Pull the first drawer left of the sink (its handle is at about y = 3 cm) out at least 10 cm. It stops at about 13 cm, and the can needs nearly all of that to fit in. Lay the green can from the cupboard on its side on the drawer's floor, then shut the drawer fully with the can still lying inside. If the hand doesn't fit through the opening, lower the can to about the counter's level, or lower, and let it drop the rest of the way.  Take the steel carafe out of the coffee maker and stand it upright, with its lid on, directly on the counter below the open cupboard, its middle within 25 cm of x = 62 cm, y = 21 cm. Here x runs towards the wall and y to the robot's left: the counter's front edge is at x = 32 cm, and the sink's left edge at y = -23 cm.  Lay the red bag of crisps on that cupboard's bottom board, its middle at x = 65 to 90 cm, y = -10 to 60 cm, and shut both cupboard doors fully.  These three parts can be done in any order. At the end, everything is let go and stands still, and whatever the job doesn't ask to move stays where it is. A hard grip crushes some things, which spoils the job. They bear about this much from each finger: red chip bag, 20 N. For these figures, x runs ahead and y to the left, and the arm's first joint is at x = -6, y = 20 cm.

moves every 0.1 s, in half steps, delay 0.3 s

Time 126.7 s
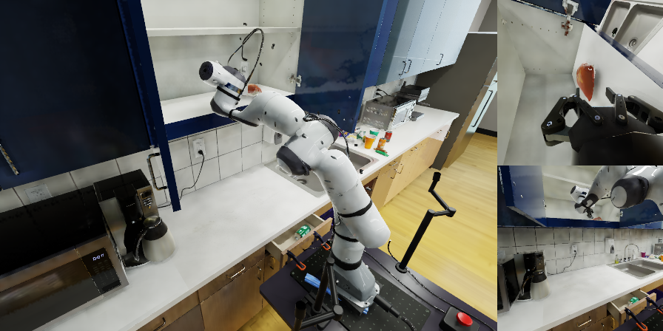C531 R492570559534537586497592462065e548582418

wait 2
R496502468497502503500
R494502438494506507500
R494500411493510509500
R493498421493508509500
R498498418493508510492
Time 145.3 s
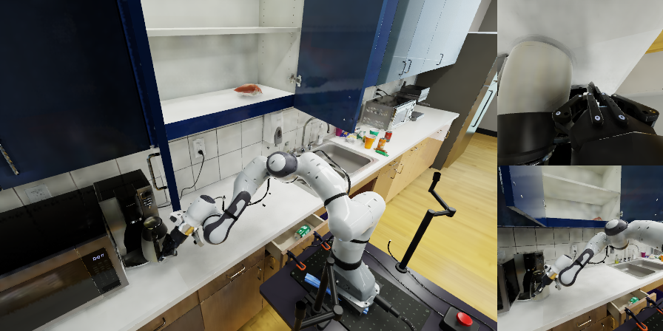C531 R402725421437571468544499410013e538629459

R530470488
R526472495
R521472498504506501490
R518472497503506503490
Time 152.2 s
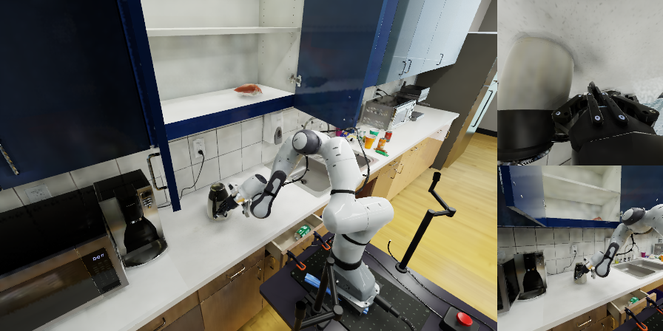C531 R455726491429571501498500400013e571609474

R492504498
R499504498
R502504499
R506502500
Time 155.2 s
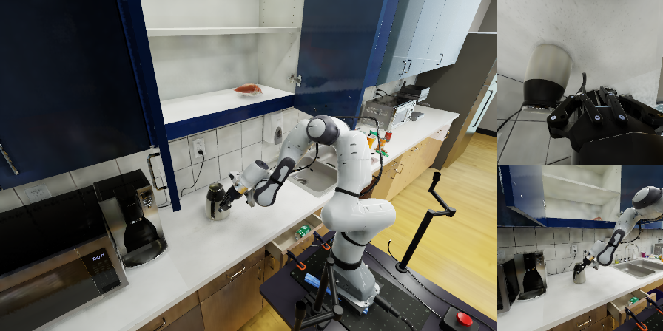C531 R462706486441580506495503400037e579587458

R482332447552534483494
R475346447556532493492
R466360445556530501500
R458386441553526511494
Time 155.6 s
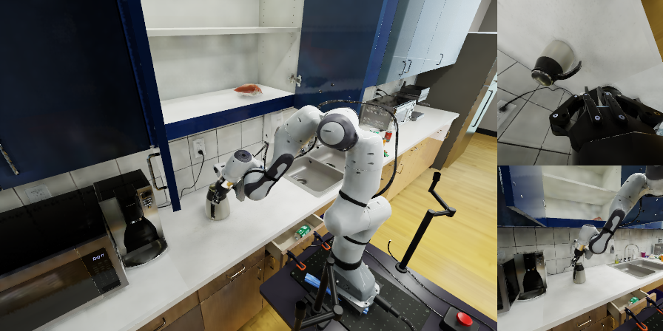C531 R457685474458586528484524404025e575570428

R452406435551522516500
R446422433550518520500
R444430433550516522500
R450450449534510518500
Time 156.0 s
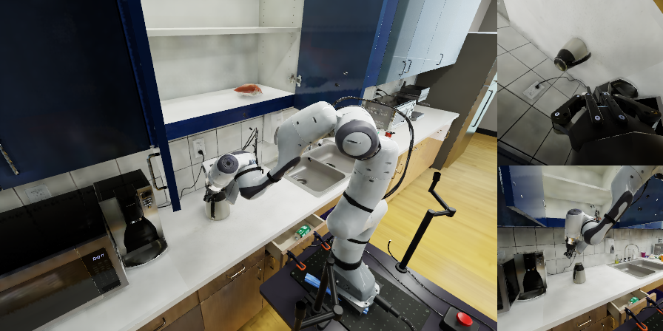C531 R454666464466575557470549418018e579566411

R445456445532510519500
R440456446534510520500
R444466455529506516500
R438466441529506516495
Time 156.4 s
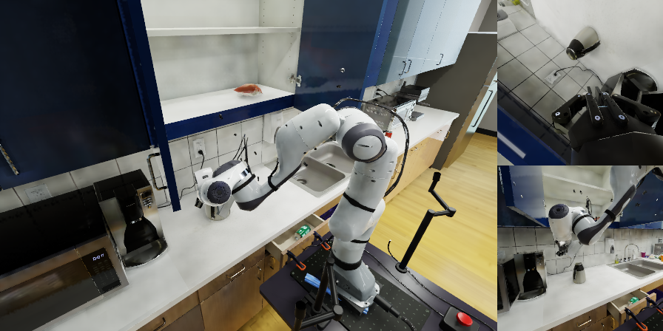C531 R450657454467555576458564435016e577567408

R437462437533508517495
R442470447527508516500
R439472437527508516500e405546519
R437470435533510517500e393558510
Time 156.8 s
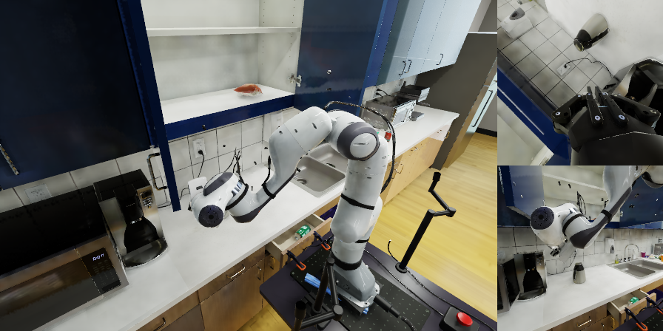C531 R446650447468538587450571450013e571569410

R444474449525508515500
R439476442529508516500
R438472441533512517500
R444478453527510514500
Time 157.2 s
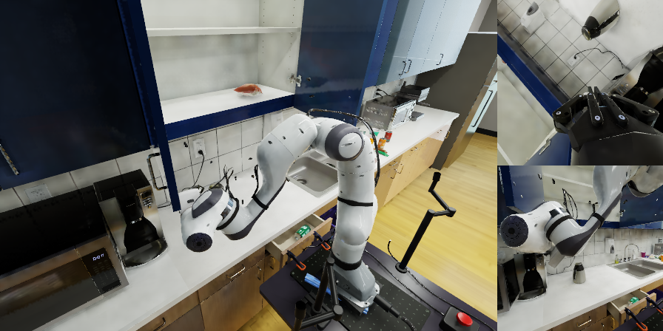C531 R441644439470520593441574466011e560574412

R443482445529512514495
R442478438533512515495
R449482451527510514500
R448482442529512514494
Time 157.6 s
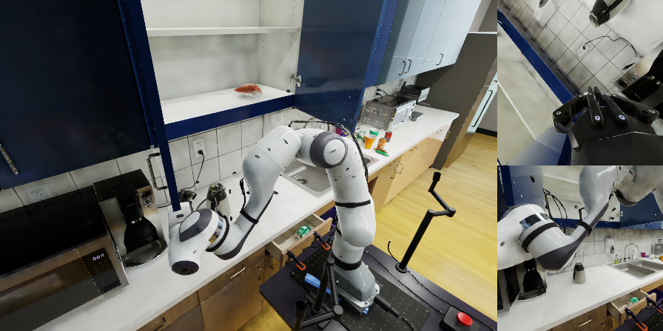C531 R437638430474502597434573481011e549581410

R447476437533516515494
R454480450528514512495
R452482443530516511500
R449478436534518512500
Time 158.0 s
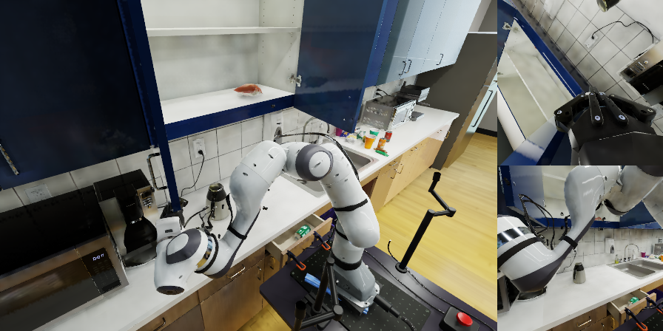C531 R432633422479484596428569496002e538590405

R456480448528514510500
R456480442532516511500
R456476436536518514500
R463480446530518511500
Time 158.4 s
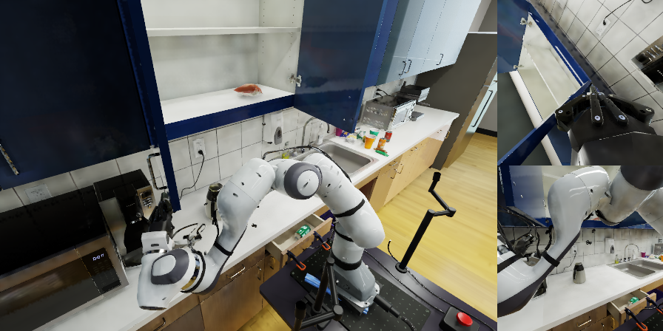C531 R427627414486467593422562511000e531601397

R471454448528518512500
R476422452526518511500
R488384468519514507500
R500362484512512503500
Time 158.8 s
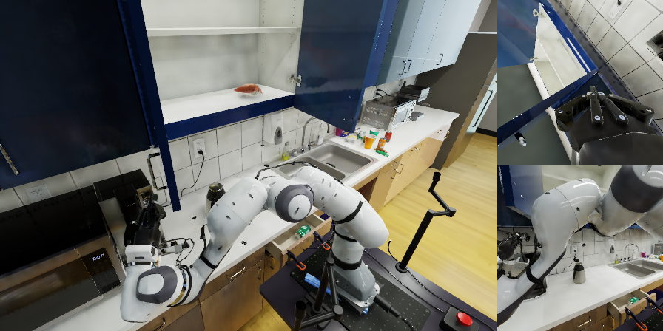C531 R422622406494451587419553524000e525613389

R516372500504508499500
R525382509503504497500
R517424507504500493500e531432507
R507462504505498491500e524450505
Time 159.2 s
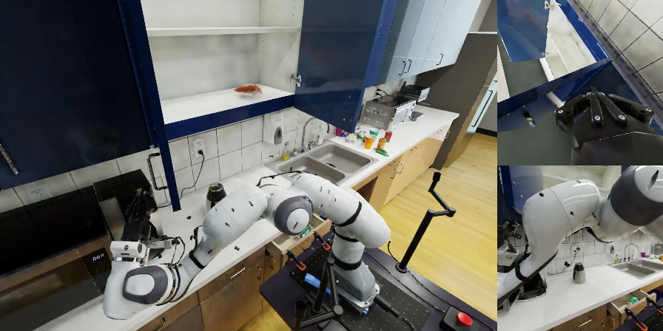C531 R421606402503444583418546534000e525617385

R498494501506498487500
R490510497505496489500
R488514497503496488500
R488512497503496490500
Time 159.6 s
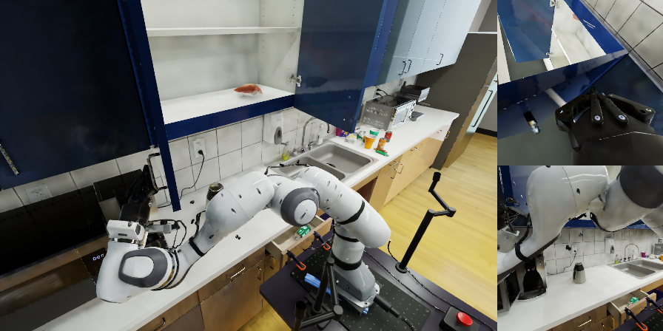C531 R425592403506444583417544536000e528609386

R490506497500496492500
R494500498
R498496499
R500494500
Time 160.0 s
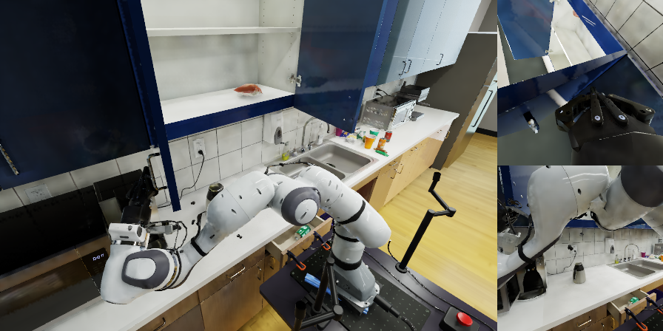C531 R424594403504443582419546536000e528608386

hold
hold
R498504499
R498504501
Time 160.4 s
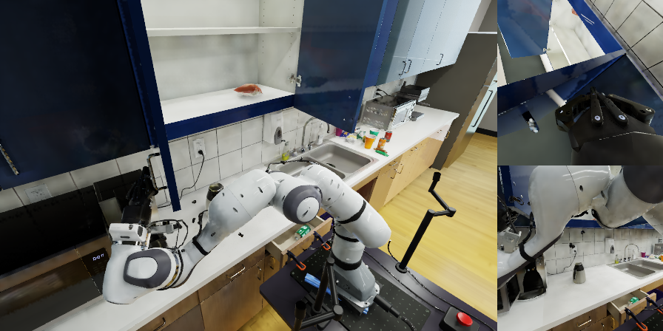C531 R424593403501443582419547534000e529607386

R498504501
hold
hold
hold
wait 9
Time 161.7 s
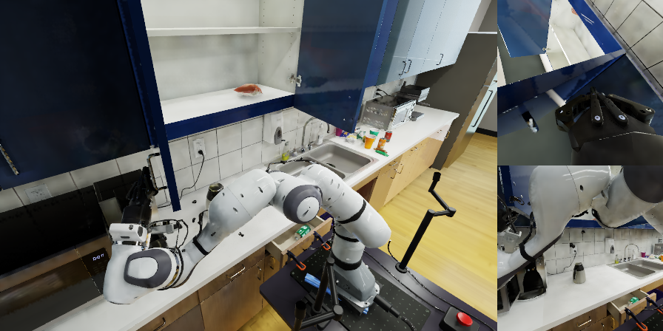C531 R424594403501443582419548534000e529607386

hold
hold
hold
hold
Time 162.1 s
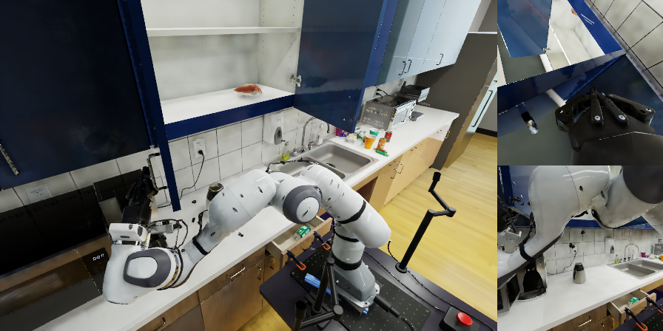C531 R424594403501443582419548535000e529607386

R517500507
R531500515502500501500
R548500522
R563498526504500501500
R580494533504498499500
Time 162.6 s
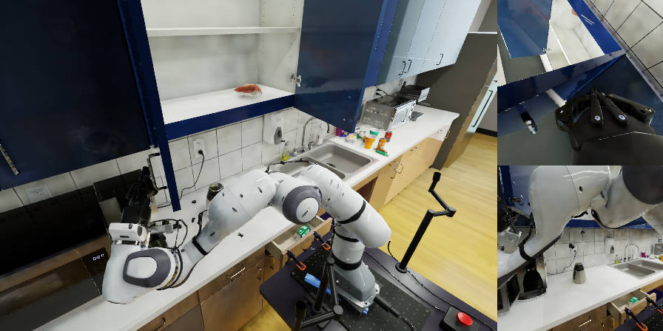C531 R424594403502443582419548535000e529607386

R594490536506498500500
R603490547507496498500
R613488556509498498500
R613488563511498499500
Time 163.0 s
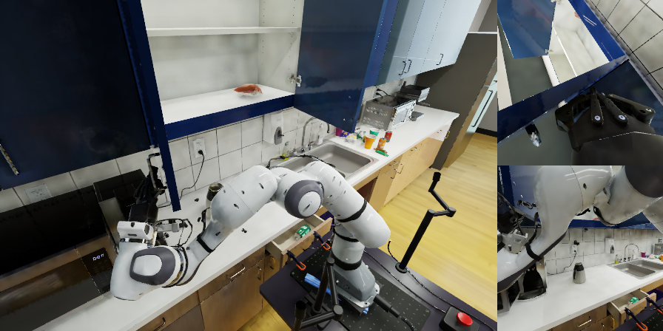C531 R429595407503442582420548537000e531603389

R612488568511498497500
R610488574511498497500
R610488576511496497500
R592488557509496498500
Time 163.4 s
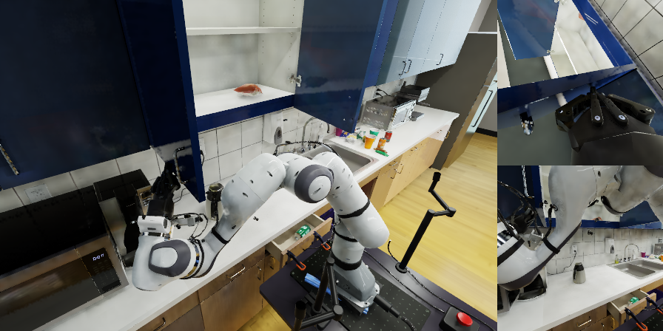C531 R439595413503440580421548539000e538593393

R587488561509496498500
R584488565509496498500
R585490574509496498500
R570492561506496500500
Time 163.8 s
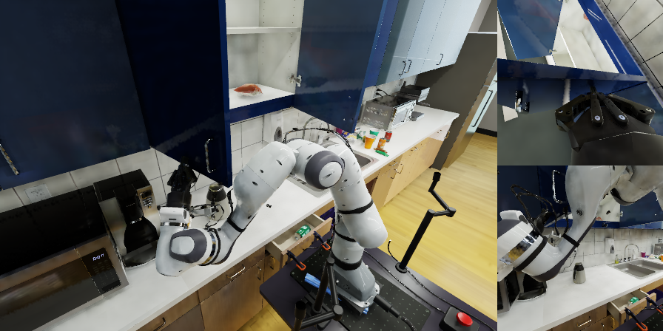C531 R449595423503437578422548541000e545584398

R568492571506496500500
R563492578507496498500
R564492590507496498500
R554492573506494500500
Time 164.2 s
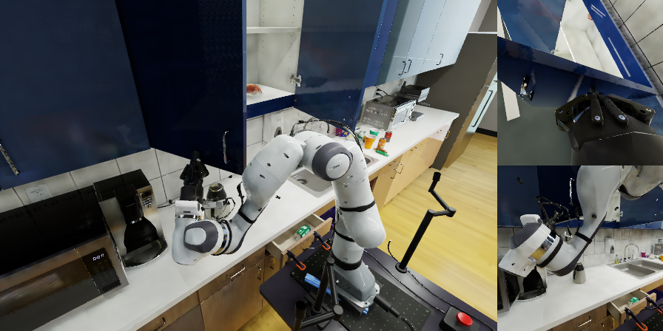C531 R457594431503434575423547544000e551579401

R551492578506494500500
R545490583507494498500
R542490588507494496500
R535488570507494498500
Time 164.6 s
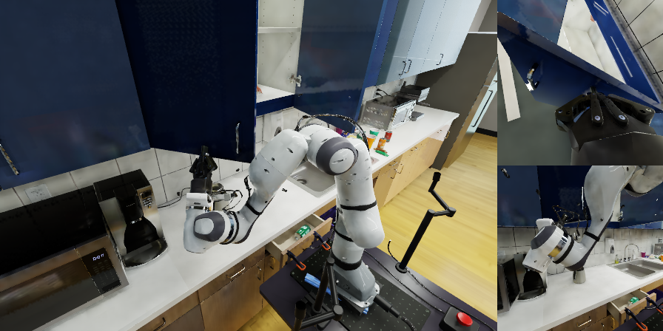C531 R462594442503432573424546546000e555576404

R531488575507494498500
R526488580509492498500
R521490589509492496500
R520490570507492498500
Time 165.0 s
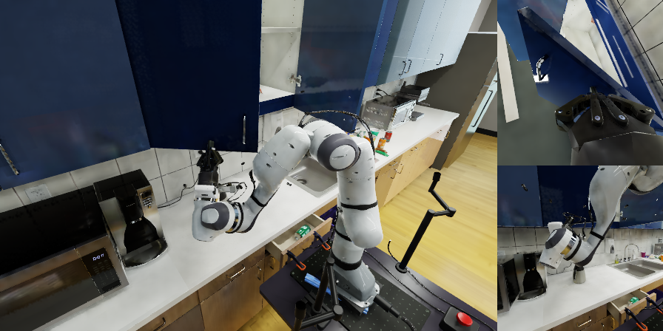C531 R466595454503430572426547548000e558575406

R516490577507494498500
R511490580507494498500
R503490586509492498500
R497492595509494498500
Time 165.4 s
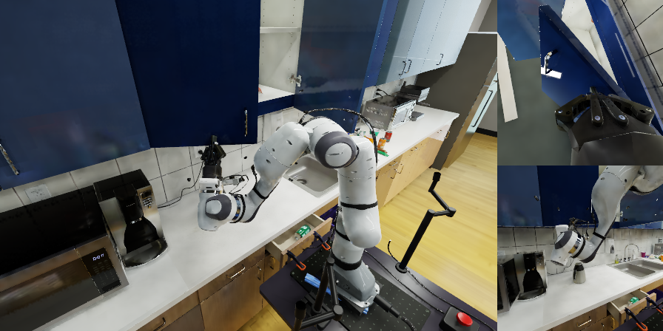C531 R467594465502428569427546550000e559574410

R489494599509494498500
R488496580506494500500
R480498573506494502500
R474500565506494502500
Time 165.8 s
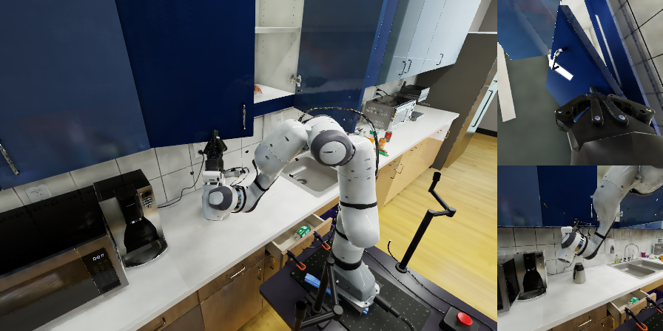C531 R467593477500425566427546551000e559574413

R474500547504494501500
R474500542504494501500
R474498541504494501500
R479498531504494501500
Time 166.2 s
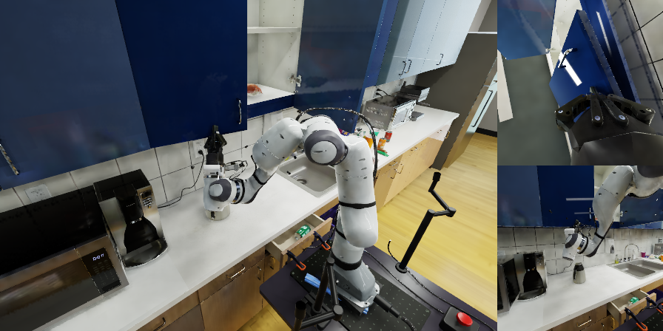C531 R465593489499424565428545553000e557576417

R481498532504494501500
R481498530504494501500
R482498528504494501500
R486498521504494501500
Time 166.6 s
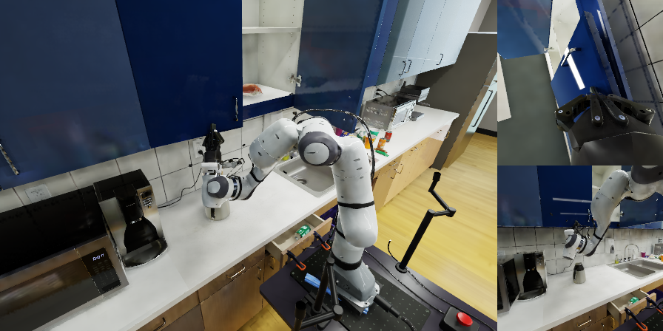C531 R462593494499423564429545553000e554578419

R486498519503494503500
R486498519501494502500
R484498519501494502500
R484498520502494501500
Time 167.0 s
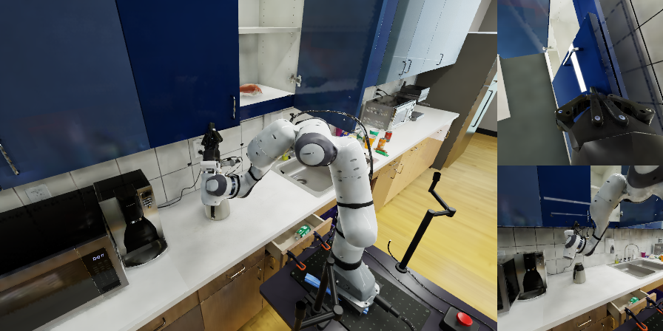C531 R461593497499422563429545554000e553579420

R486498519502494501500
R486498519502494501500
R486498519502494501500
R486498519502494501500
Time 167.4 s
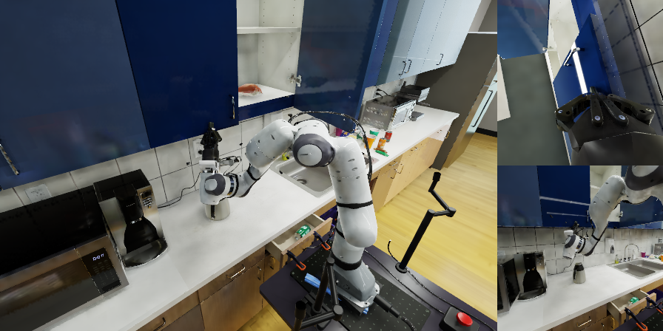C531 R460593498499422563429544554000e552580421

R486498519502494501500
R486498519502494501500
R486498519502494501500
R486498519502494501500
R486498519502494501500
R510504501502494501500
R533510484502494501500
R555518466502494501500
R560516463502494501500
R580516473
R597514488498496499500
R613514498
R599508501
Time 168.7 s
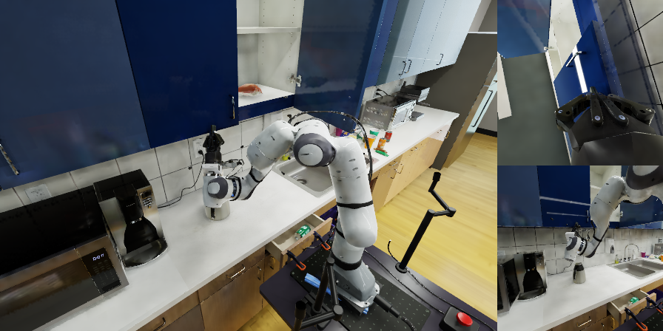C531 R463597496498421562429545555000e553579420

R601508509498498499500
R603510516
R612514523498498499500
R597510519
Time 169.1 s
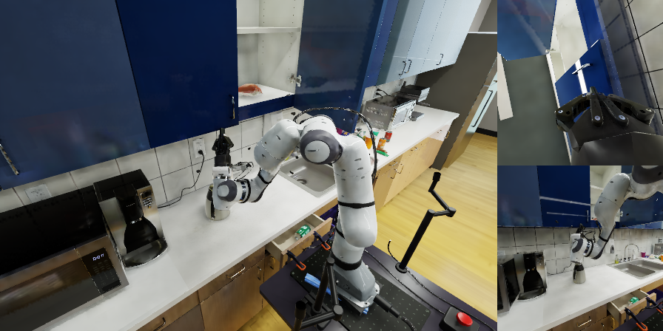C531 R473600497497422563430546555000e557576420

R597510517
R599510517498498499500
R605512519
R590506513
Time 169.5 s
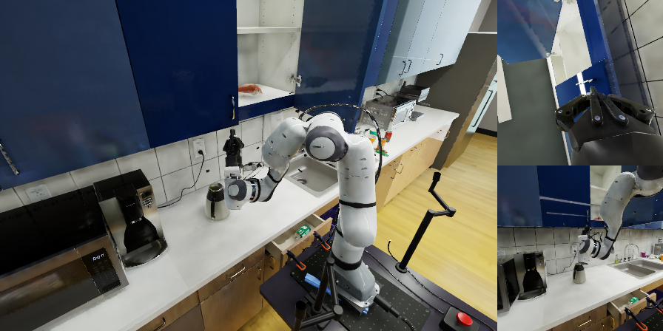C531 R484603502496423564432548555000e562574420

R592506513500496500500
R594506514
R601508518502496499500
R584502511
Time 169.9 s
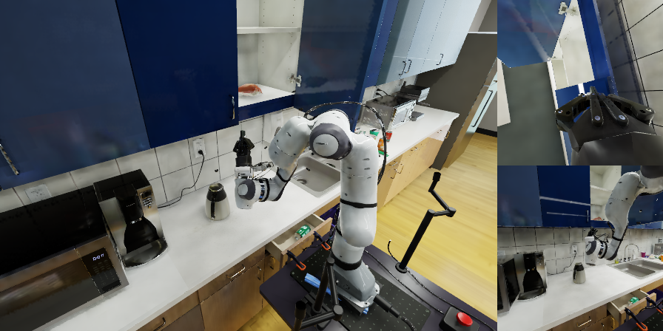C531 R496607507497424565434550555000e566572421

R587502510
R590500511504496501500
R600502513
R583498507
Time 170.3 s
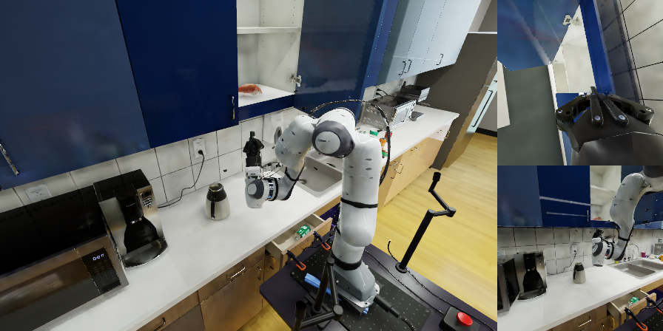C531 R507610512496424565436552556000e569571422

R585498507505498504500
R590496506507498504500
R597498510507500504500
R581496506505498504500
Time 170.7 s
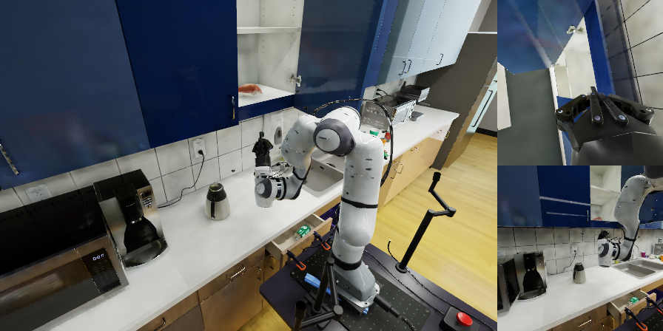C531 R518612516497424565437552558000e572570423

R583496507507498504500
R588494506509498505500
R597496508511500505500
R579496505509498505500
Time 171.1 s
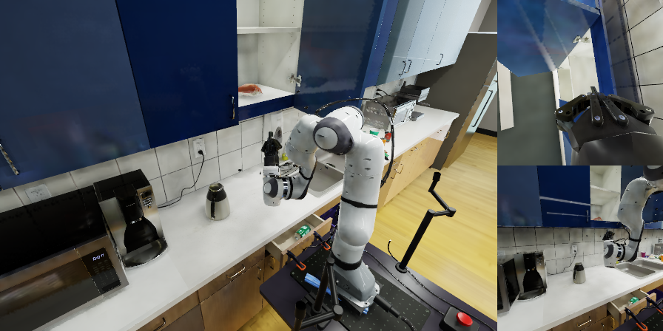C531 R530614520500423564439551561000e573570425

R579498505509498505500
R581498506511500505500
R591498509513500506500
R576498504511500505500
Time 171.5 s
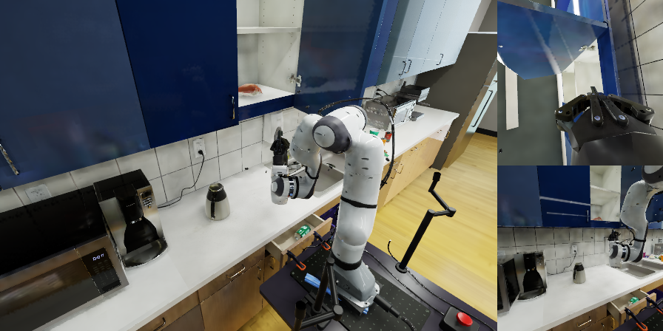C531 R542614523503421561440548564000e575570427

R577500507511500505500
R579500507511500505500
R589500510513502506500
R575498506511500505500
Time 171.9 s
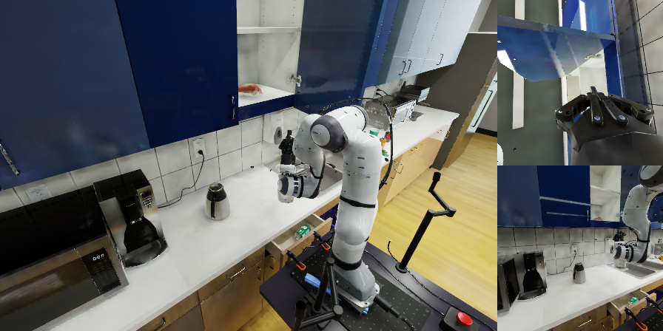C531 R554614526507419558442544568000e575571430

R576498509511502505500
R578496511513502506500
R587496514515504506500
R574496510513502506500
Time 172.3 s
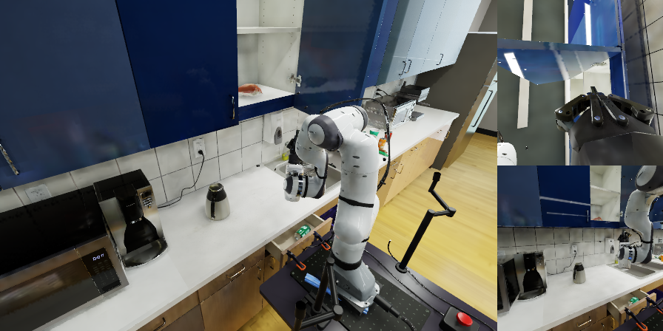C531 R566615529510417555444541572000e575572434

R576498511513502506500
R580498512515504506500
R589496514515504506500
R572496510513502504500
